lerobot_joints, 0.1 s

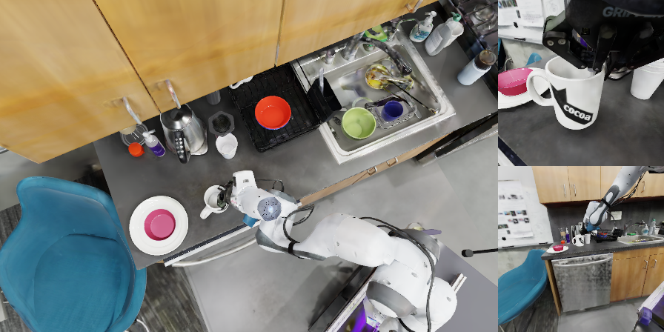R joints -11 21 17 -115 -25 171 21, 728 89 125, 56 6 -83, 9 -100 -1, 10. Camera 482 214 1425, 17 -19 -97, -75 -66 0
{"j1.pos": -11.0, "j2.pos": 20.5, "j3.pos": 16.6, "j4.pos": -115.4, "j5.pos": -24.6, "j6.pos": 170.7, "j7.pos": 20.9, "grip.pos": 12}

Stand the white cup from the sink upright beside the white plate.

{"j1.pos": -8.1, "j2.pos": 24.6, "j3.pos": 14.5, "j4.pos": -112.2, "j5.pos": -27.0, "j6.pos": 170.6, "j7.pos": 22.5, "grip.pos": 0}
